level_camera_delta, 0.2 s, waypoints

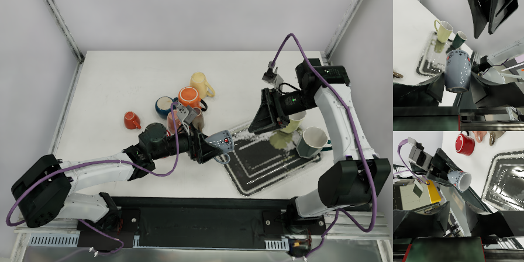R 155 673 390, -84 55 1, 53 79 31, 43. L 41 752 375, 94 13 33, 34 -54 -77, 63. Camera 940, -2 87 49, 100 2 0

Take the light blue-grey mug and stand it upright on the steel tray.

R469451504483506523499 L503446499519506475458
